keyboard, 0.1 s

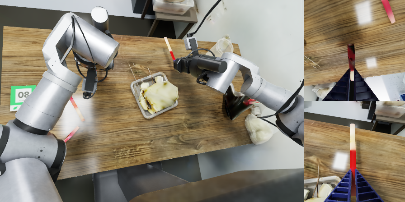R 313 638 367, -22 78 58, 93 0 36, 11. L -28 626 288, 2 98 20, -99 0 12, 10. Camera 734, 29 93 24, 95 -30 0

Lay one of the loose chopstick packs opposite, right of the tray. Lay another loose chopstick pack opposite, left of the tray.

R> d12 f6 w2 e2 x11 L> d6 f7 w10 i1 q2 x10
